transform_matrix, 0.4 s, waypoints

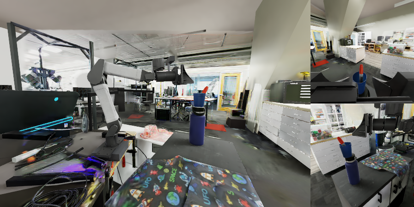R 426 107 377, 97 24 8, 24 -97 0, 74. Camera 271 -539 319, -6 99 -11, 100 7 1
matrix: -0.081 0.243 0.966 0.426 -0.022 -0.970 0.242 0.107 0.996 -0.002 0.084 0.377; gripper: 0.074

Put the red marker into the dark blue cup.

matrix: -0.057 0.243 0.968 0.410 -0.021 -0.970 0.243 0.103 0.998 -0.006 0.060 0.369
